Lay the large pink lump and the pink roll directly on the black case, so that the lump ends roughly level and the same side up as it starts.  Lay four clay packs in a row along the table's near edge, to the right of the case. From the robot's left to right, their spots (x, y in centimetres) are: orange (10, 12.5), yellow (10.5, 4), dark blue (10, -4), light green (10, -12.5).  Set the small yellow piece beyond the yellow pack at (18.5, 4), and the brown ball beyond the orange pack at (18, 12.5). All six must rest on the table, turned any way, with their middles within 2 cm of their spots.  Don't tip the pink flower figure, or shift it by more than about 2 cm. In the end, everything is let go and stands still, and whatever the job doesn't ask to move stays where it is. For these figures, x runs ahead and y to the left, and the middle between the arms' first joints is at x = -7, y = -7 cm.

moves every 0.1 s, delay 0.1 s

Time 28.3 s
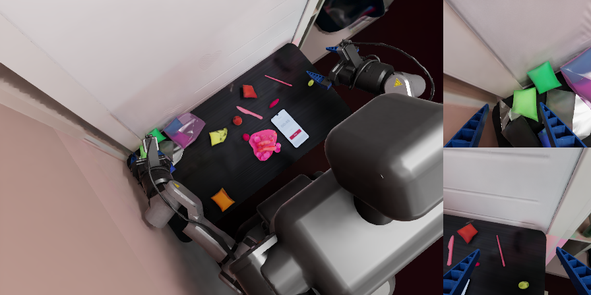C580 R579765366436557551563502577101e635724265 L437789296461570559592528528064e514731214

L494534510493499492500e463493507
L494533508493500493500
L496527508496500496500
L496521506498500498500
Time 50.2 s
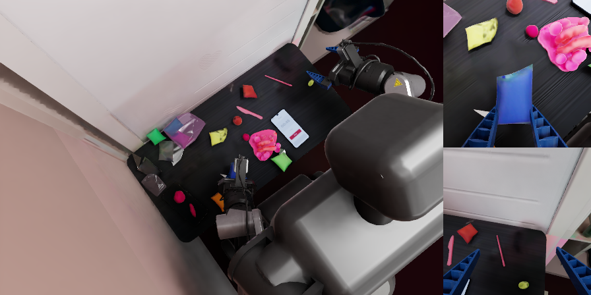C580 R579765366436557551563502577101e635724265 L519798277503585553599505487036e524719179

L542500499495522501490
L532505499495517500490e499508513
L525511499494512500490e502510516
L515517501494506499490
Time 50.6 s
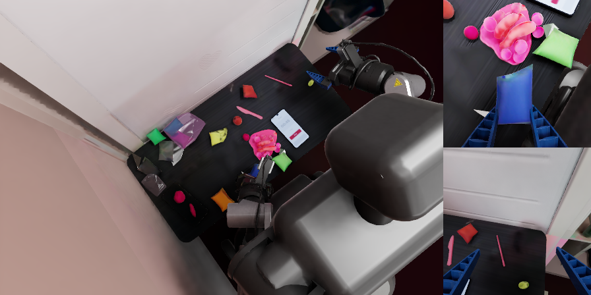C580 R579765366436557551563502577101e635724265 L533801275515589543593503462036e521722183

L508519501494503499490
L504515501496502500490
L503509501498501499490
L501504501
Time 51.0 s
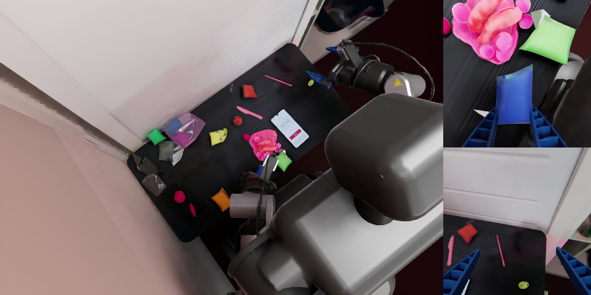C580 R579765366436557551563502577101e635724265 L536807275517591537591499459036e521725188

L500501502
L500500502
hold
hold
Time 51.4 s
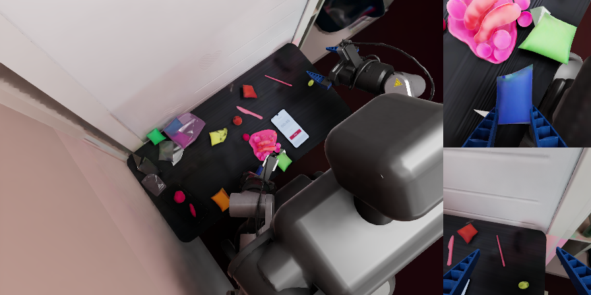C580 R579765366436557551563502577101e635724265 L536807275517591537591499459036e520725189

hold
L500499501500500500521
L500499501500500500521
L500491500497500500517
L500482500494500499500
L491480513496505498500e472506521
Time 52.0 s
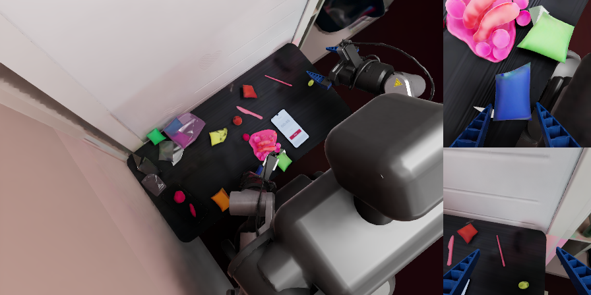C580 R579765366436557551563502577101e635724265 L536804275518593532591496459055e517726192

L482483522497510498500e456506531
L474490524499512500500
L475497524501511499500
L483501513500506500500
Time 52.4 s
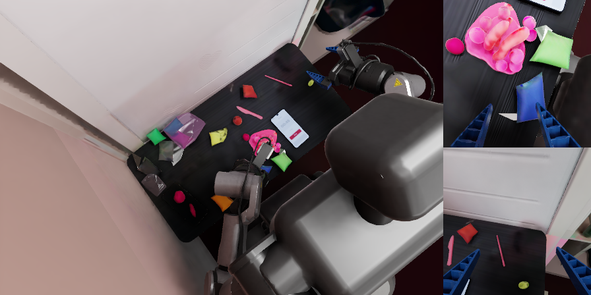C580 R579765366436557551563502577101e635724265 L529800284526593527583492446055e507727201

L492501504e489498505
Le494498500
L499501498
hold
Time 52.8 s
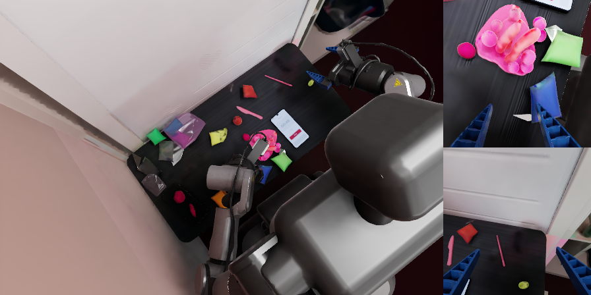C580 R579765366436557551563502577101e635724265 L527800285526593527583493445055e503727204

hold
L498500500e500500499
L495500503501501501500e500500501
L490500509503504502500e501501504
L486500514504506503500e502502508
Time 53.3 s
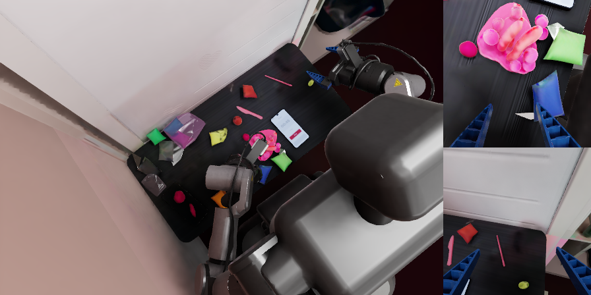C580 R579765366436557551563502577101e635724265 L525800286525593527581495442055e503727205

L481499517504506504500e502503511
L479498519504507505500e503503513
L477498521505509505500e503503515
L475498522505510505500e503503516
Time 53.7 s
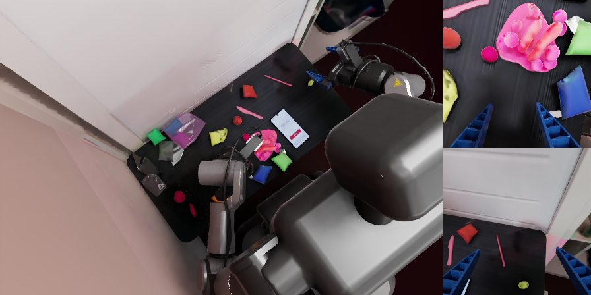C580 R579765366436557551563502577101e635724265 L517800294522593530573505432055e504728209

L475498521505510505500e504503517
L476497521505511504500e504503517
L477497519505511504500e504502518
L479497519505511503500e505502517
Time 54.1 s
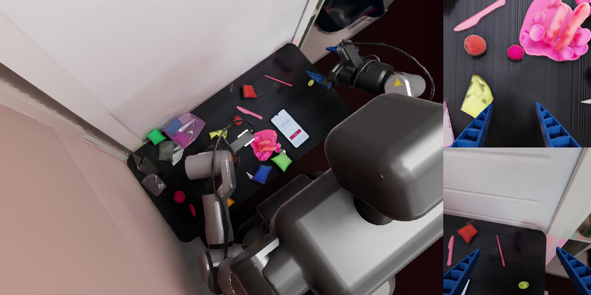C580 R579765366436557551563502577101e635724265 L506799302521592533559515421055e505729216

L483498517505512503500e505501518
L485497516506511502500e505501516
L488498514505511502500e505500516
L491499513505510501500e505500516
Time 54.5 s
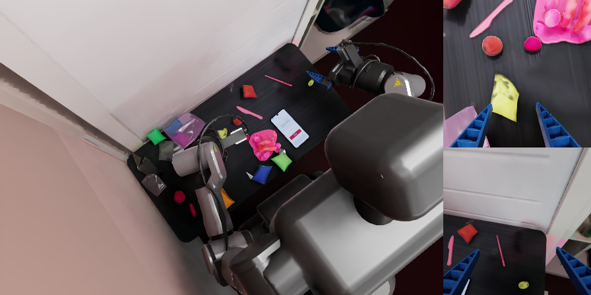C580 R579765366436557551563502577101e635724265 L500798308524590536543523413055e507730223

L494498512505509501500e505500514
L496499510504508500500e504499512
L498499508504508500500e503499511
L499499507503506500500e503499509
